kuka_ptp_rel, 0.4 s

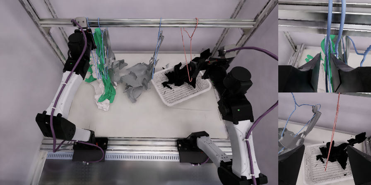R joints 9 47 75 -29 -4 0, 266 -251 458, 97 24 -1, 24 -97 -1, 88. L joints -10 80 84 -6 -16 0, 455 280 425, 99 11 -4, 11 -99 -1, 21. Camera -178 4 957, 50 2 -87, 2 -100 -1

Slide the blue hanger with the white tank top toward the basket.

R: GRIP(88.4)
L: PTP_REL {A1 0.45, A2 1.64, A3 0.80, A4 0.94, A5 0.52, A6 -0.47}
L: GRIP(20.0)
